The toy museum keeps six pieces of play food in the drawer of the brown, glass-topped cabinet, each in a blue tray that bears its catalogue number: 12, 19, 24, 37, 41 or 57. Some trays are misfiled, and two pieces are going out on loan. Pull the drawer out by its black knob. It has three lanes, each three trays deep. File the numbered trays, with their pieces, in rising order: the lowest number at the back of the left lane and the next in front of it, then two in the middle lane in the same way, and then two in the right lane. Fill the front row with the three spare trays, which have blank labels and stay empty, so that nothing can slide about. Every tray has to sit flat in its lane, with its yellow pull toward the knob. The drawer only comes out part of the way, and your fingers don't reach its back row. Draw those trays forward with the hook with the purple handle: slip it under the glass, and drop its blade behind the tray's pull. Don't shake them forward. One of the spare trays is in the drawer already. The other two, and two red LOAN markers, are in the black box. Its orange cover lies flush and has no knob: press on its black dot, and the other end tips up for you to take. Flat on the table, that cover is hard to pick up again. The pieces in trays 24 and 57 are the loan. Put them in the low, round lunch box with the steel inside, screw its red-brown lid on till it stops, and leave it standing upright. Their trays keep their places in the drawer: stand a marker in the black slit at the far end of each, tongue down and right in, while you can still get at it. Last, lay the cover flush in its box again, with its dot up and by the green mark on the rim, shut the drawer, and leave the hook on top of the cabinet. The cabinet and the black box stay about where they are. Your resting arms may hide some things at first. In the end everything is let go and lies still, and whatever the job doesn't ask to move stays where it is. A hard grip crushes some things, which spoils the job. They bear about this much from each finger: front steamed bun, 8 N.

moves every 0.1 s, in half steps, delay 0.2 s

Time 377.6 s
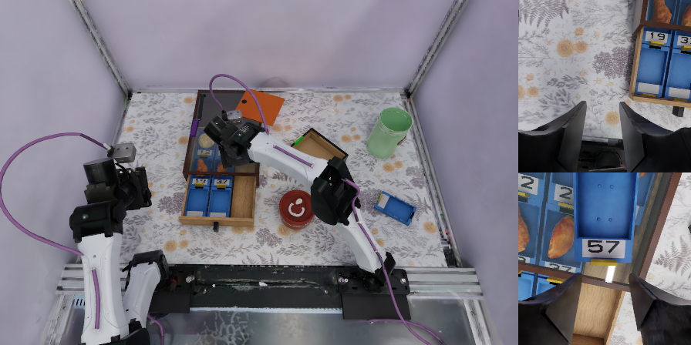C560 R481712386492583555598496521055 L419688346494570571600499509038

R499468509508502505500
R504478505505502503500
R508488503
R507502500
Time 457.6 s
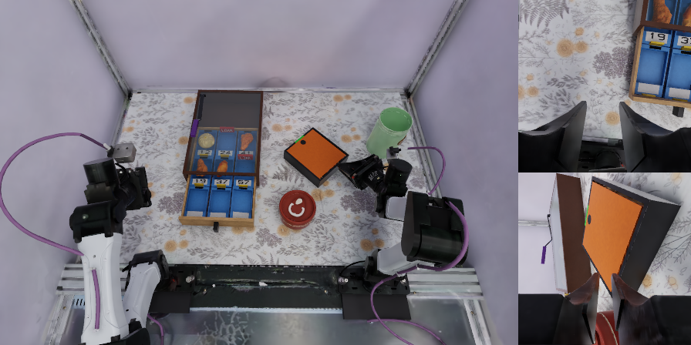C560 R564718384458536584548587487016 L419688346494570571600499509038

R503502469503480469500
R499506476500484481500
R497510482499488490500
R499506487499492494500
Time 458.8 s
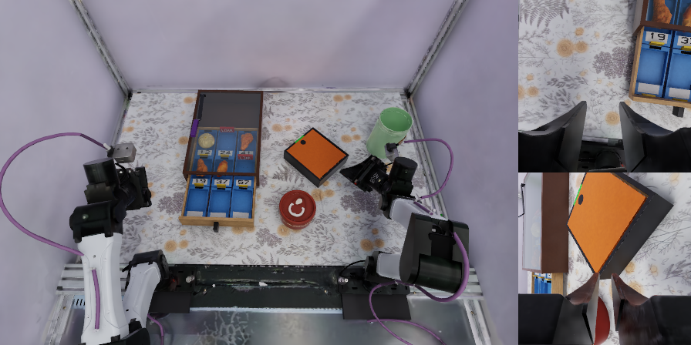C560 R565717379456542579567574498016 L419688346494570571600499509038

hold
R512494489497504493500 L515508502497500501500
R523486479496506488500 L530514505494502501500
R541476465493512477500 L554526508488502500500
R554472456490516470500 L565538510484498499500
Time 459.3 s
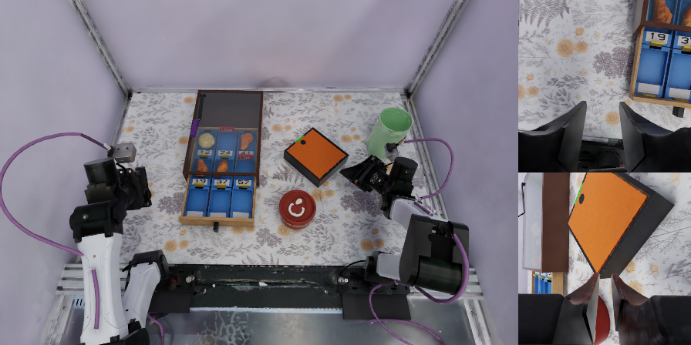C560 R565716378456542580568574498016 L420688346495571571600500508038

R553482458486516470500 L556544509484490499500
R554494451480516468500 L555548511483486501500
R554504449474516470500 L554544512486482500500
R556504445474518470500 L559542516486484500500
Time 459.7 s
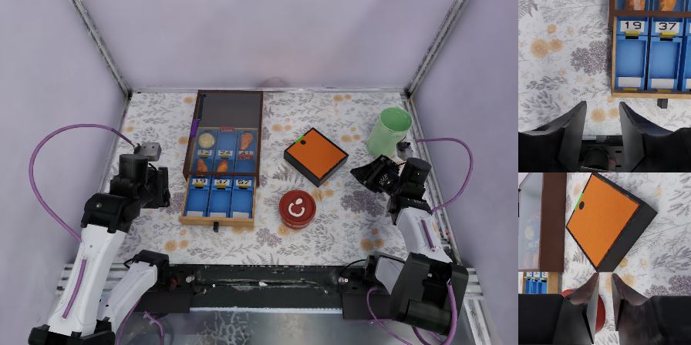C560 R571707373466544583576565497016 L432692347501576565600500498038

R559496445475518468500 L566542518486486500500
R560494443475518468500 L568540519487486499500
R560494443474518470500 L570536520489488498500
R559494440473518469500 L574530521492490497500
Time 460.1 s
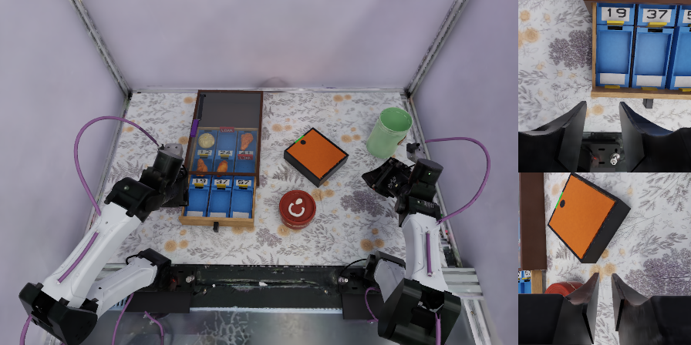C560 R579704367479552582584553488016 L443699348500583556600501499038

R557492439473518469500 L579522524495492497500
R556490441475518468500 L582518528496492495500
R559490440475518468500 L583518529494492494500
R562488440474518470500 L584522527493494496500
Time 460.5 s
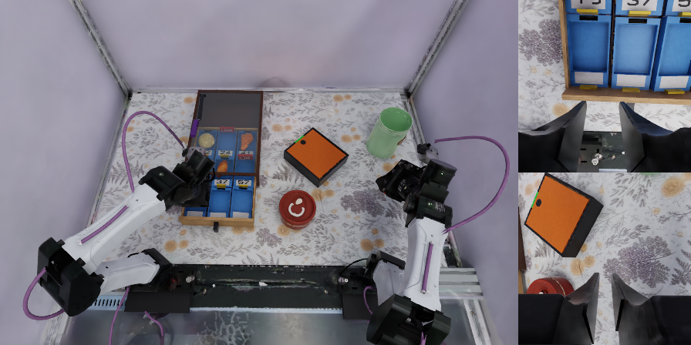C560 R587699360493560580590539479016 L455708349498588547600503499038

R561486441474518470500 L585522523492496495500
R561484441474518470500 L589524520490498496500
R557484439473516469500 L590526519487498494500
R557484439473518471500 L591526517487498494500
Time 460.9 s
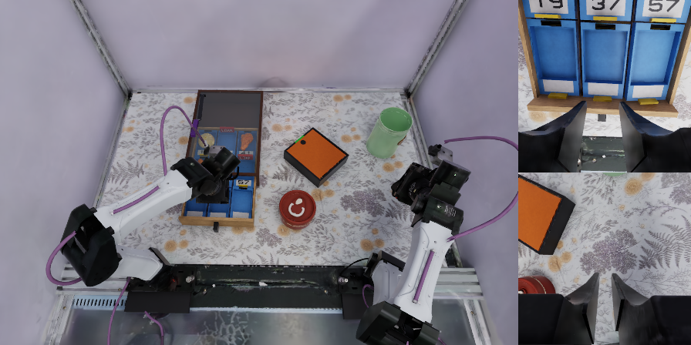C560 R595694353508565576592524469016 L467713352497591541600504499038

R549488448476516475500 L584524513487498494500
R540494459478512482500 L571520507487498494500
R530500467481510486500 L560514502490500494500
R526500474484508488500 L549510500492500495500
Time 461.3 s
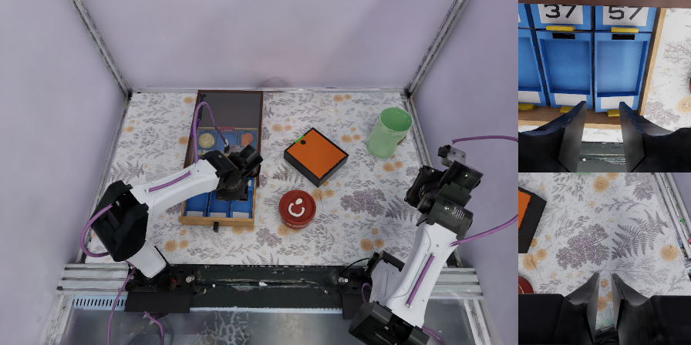C560 R602690347521569570592510462016 L479718355497594535600504498038

R524498477488508490500 L540508500493500496500
R521498482491508492500 L532504499495500497500
R516500486492508495500 L526502500494500498500
R513500491493506496500 L524502499494500498500
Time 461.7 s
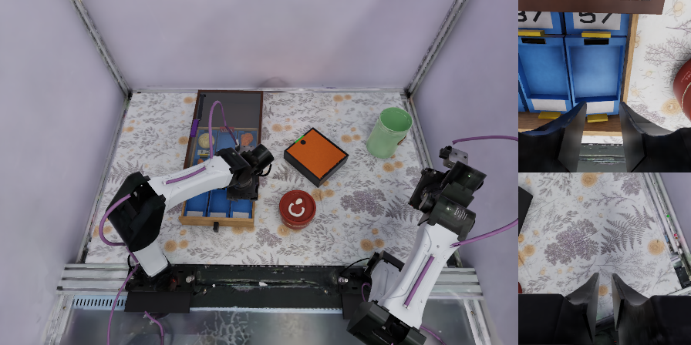C560 R604689344525570566592504461016 L486721356499595531600502498038

R511500493493506496500 L525502497494500498500
R511500493495506497500 L522504495493500500500
R511500493495506497500 L521506492493500500500
R509500494497506498500 L518504495493500500500
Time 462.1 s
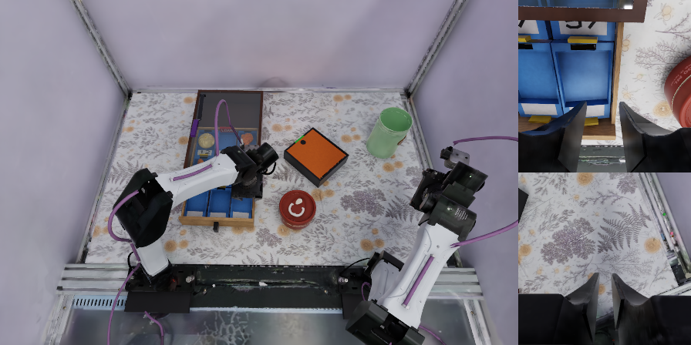C560 R604689343527571565592502460016 L489722357500595530600501498038

R505500496 L511502490
L505498492
L502496489
L501496491
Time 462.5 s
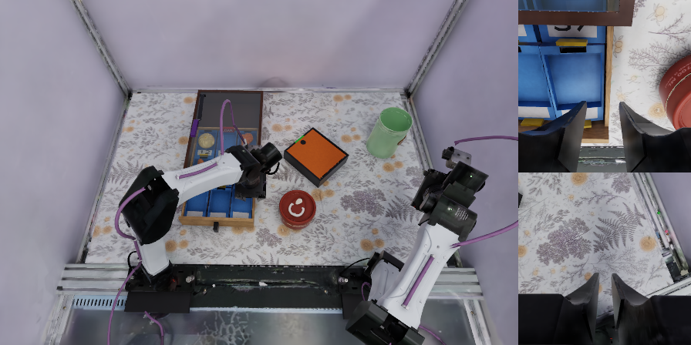C560 R605689342529571564591500458016 L491723358500596529600501498038

L501496491
L501496491
L498498492
L497502493
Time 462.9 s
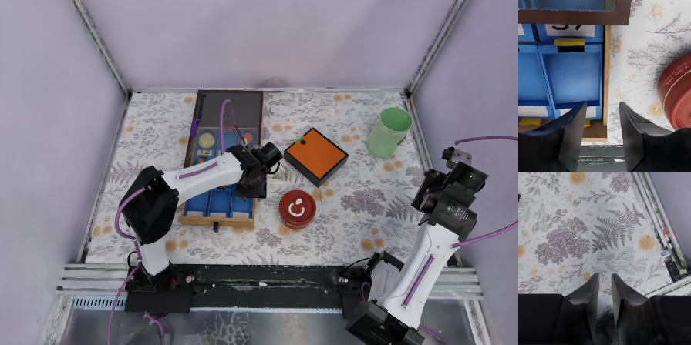C560 R606689342530571563591500458016 L492723357501596528600500498038

L496504495
hold
hold
hold
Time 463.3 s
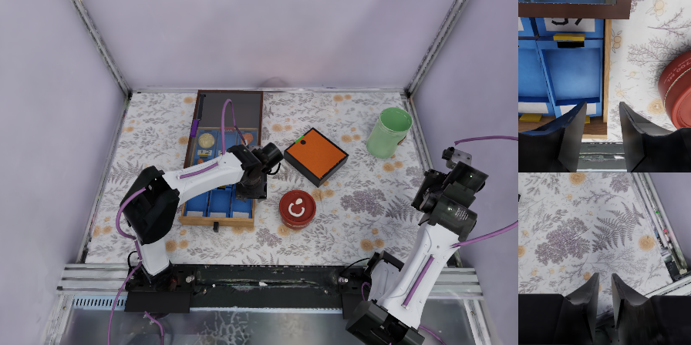C560 R606689342530571563591500458016 L492723356500596527600501498038

hold
L503514499
L506528499
L506528499
L503536499
L500538500
L498540499
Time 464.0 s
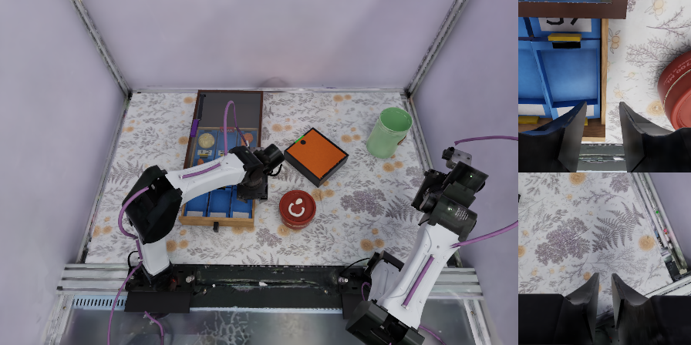C560 R606689342530571563591500458016 L493724356499596527600501497038

L500534500
L500532500
L499528502
L497532501
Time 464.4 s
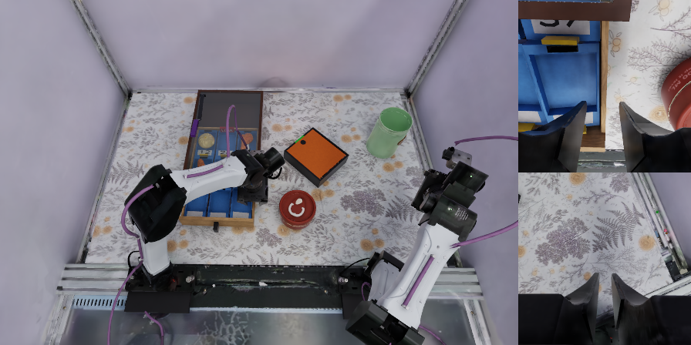C560 R606689342530571563591500457016 L493728356499596526600502498038

L496534500
L497528501
L497522501
L497516501
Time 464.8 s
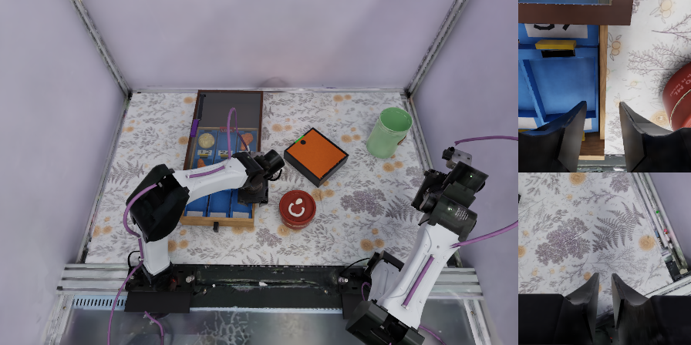C560 R606689342530571563591500457016 L493731356499596526600501498038

L496514500
L494514498
L494514498
L495512497
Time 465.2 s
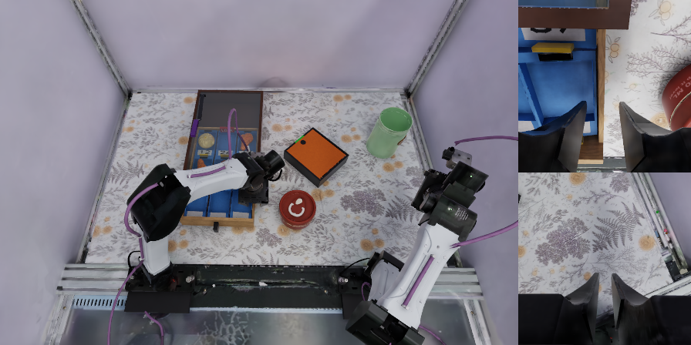C560 R606689342530571563591500457016 L493731356500596527600501498038

L499506502
hold
hold
hold
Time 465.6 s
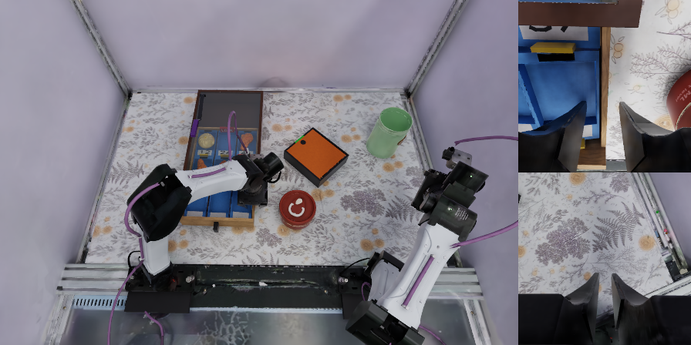C560 R606689342530571563591500457016 L492733356500596527600501498038

hold
hold
L498500499501500503494
L498500499501500503494
L498500499501500503488
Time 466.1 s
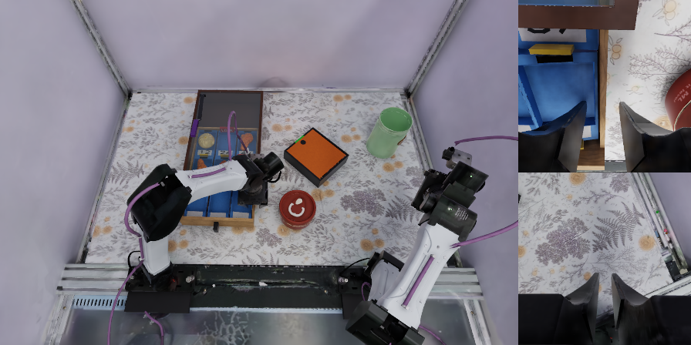C560 R606689342530571563591500457016 L493733356500596527600501498037

L498498499501500503488
L497498501502500501488
L497498501502500501488
L497498501502500501488
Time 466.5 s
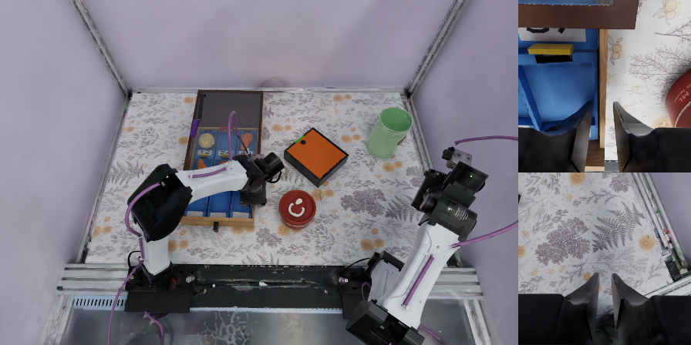C560 R606689342530571563591500457016 L493733356500596527600501498023

L497498501502500501490
L497498501502500501494
hold
hold
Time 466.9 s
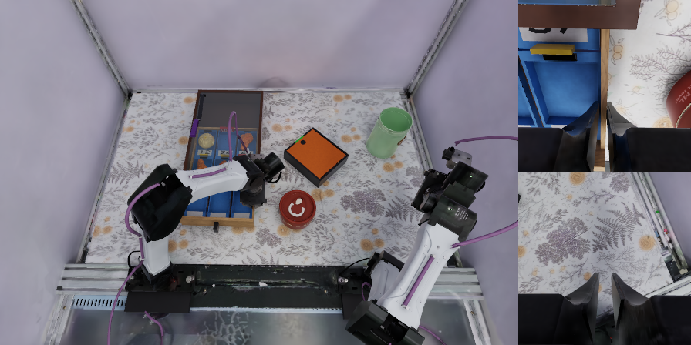C560 R606689342530571563591500457016 L493733356499596527600502498009

hold
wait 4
L500498500500500500536
L500498500500500500536
L500498500500500500527
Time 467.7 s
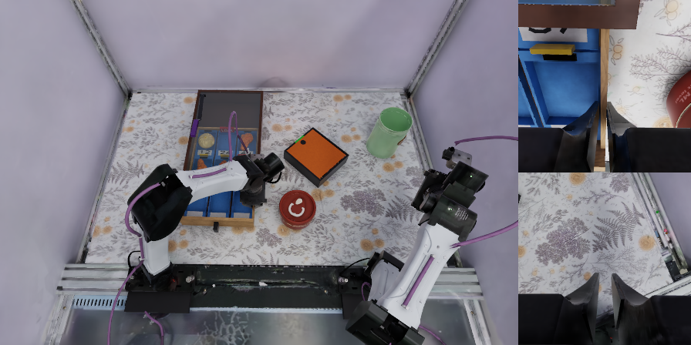C560 R606689342530571563591500457016 L492733356499596528600502498013

hold
hold
hold
hold
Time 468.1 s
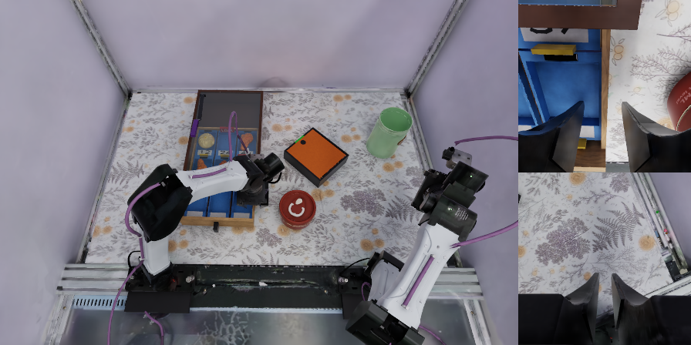C560 R606689342530571563591500457016 L492733356499596528600502498044

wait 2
L501480498
L501462498
L500432500506500499500
L502402504512500496500
L487396494530500493500
L466404479541500495500
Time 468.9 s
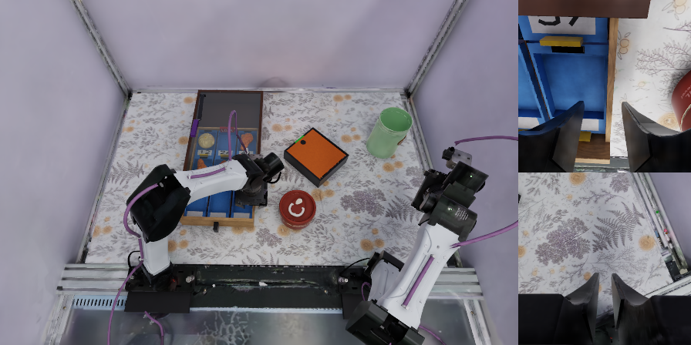C560 R606689342530571563591500457016 L491730355497596527600504497044

L443440459548498499500
L430472454548496502500
L444494469542494501500
L450498478544494497500
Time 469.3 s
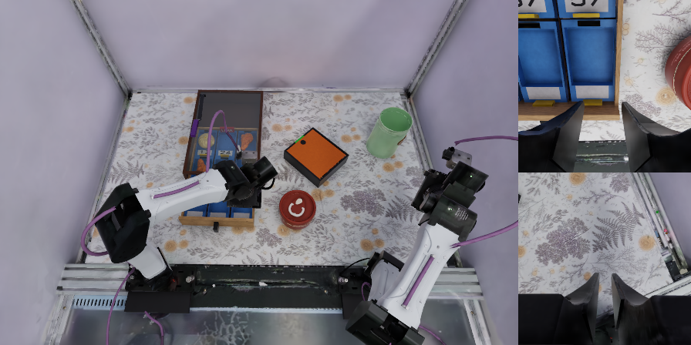C560 R606689342530571563591500457016 L486717349501590544600501495044

L455492481546492494500
L461492483544494494500
L463490484542492493500
L466494490539490494500
